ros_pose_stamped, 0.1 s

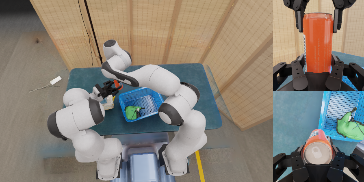R 488 150 345, 0 -1 -100, -92 -40 0, 54. L 484 155 274, 57 -82 0, -82 -57 1, 54. Camera -149 43 1238, 50 -3 -86, -6 -100 0
right_pose: {position: {x: 0.4883, y: 0.1504, z: 0.3453}, orientation: {x: 0.837, y: -0.548, z: 0.001, w: 0.003}}
right_gripper: {position: 0.0539}
left_pose: {position: {x: 0.4845, y: 0.1546, z: 0.2738}, orientation: {x: 0.627, y: -0.324, z: 0.626, w: 0.330}}
left_gripper: {position: 0.0539}

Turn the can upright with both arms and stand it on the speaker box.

right_pose: {position: {x: 0.4885, y: 0.1504, z: 0.3457}, orientation: {x: 0.837, y: -0.548, z: 0.001, w: 0.003}}
right_gripper: {position: 0.0139}
left_pose: {position: {x: 0.4828, y: 0.1536, z: 0.2751}, orientation: {x: 0.626, y: -0.327, z: 0.628, w: 0.327}}
left_gripper: {position: 0.0400}
